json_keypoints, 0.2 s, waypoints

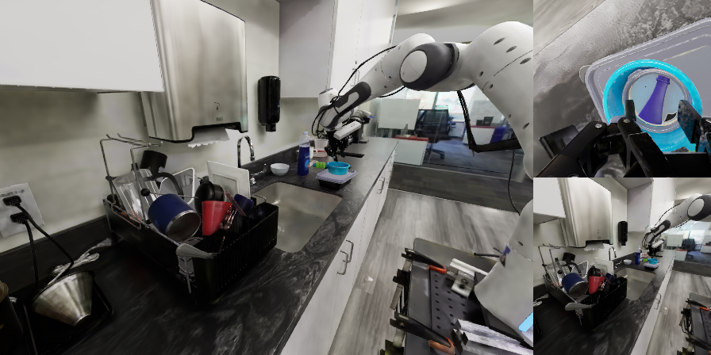R 562 -531 161, -18 -33 -93, 45 81 -38, 45. Camera 247 570 441, 54 -77 -34, -82 -58 0
{"arm": {"points": [583.8, -491.6, 271.6, 547.1, -557.4, 172.8, 576.5, -505.3, 148.3]}}

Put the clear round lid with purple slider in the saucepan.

{"arm": {"points": [573.2, -466.1, 337.1, 536.2, -531.7, 238.2, 565.5, -479.0, 213.6]}}
